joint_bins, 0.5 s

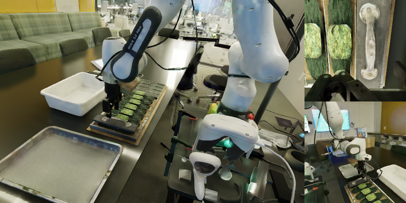R joints 27 26 -10 -131 11 157 2, 508 139 108, 1 0 -100, -11 99 0, 71. Camera 123 716 586, 28 -82 -50, -92 -38 12

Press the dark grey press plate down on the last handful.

132 101 122 126 115 104 137 204
